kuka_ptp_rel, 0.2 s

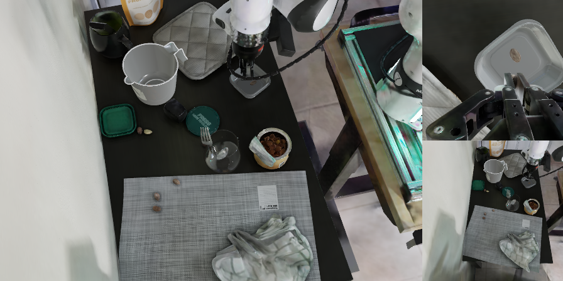R joints 80 -36 -111 -147 -65 143 33, 386 -145 40, 0 0 -100, 16 99 0, 11. Camera 607 496 1039, -9 -42 -90, -98 20 0

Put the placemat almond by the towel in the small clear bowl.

PTP_REL {A1 0.00, A2 0.06, A3 0.05, A4 -0.03, A5 0.06, A6 -0.01, A7 -0.07}
GRIP(0.0)
